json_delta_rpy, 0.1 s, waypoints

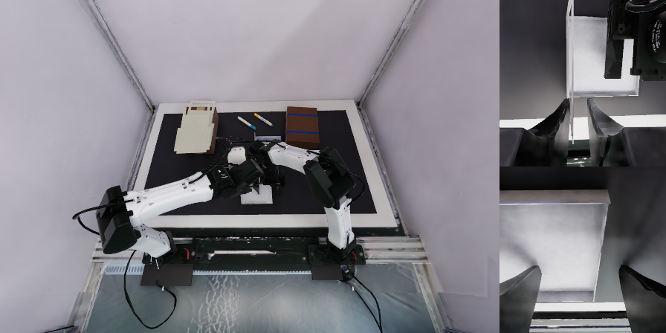R 258 -68 17, -2 -1 -100, 2 -100 1, 75. L 226 38 142, 61 -6 -79, 3 -99 10, 13. Camera -101 -15 855, 49 3 -87, 1 -100 -3

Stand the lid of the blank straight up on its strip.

{"right": {"position": {"x": -1.7, "y": 1.5, "z": 3.1}, "rotation": {"roll": 0.1, "pitch": 0.1, "yaw": 0.0}, "grip": 0.73}, "left": {"position": {"x": -27.5, "y": 8.8, "z": 12.4}, "rotation": {"roll": 0.3, "pitch": 0.5, "yaw": -0.7}, "grip": 0.13}}
